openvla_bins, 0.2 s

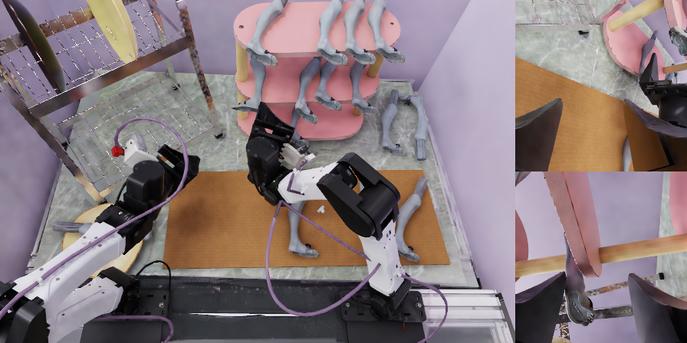R 11 -148 991, 22 -80 56, -21 52 83, 67. L -177 -14 916, 14 -61 78, 71 -49 -51, 67. Camera 944, 3 -52 -86

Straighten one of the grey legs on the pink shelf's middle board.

125 150 125 119 133 112 198 143 121 130 135 128 128 195
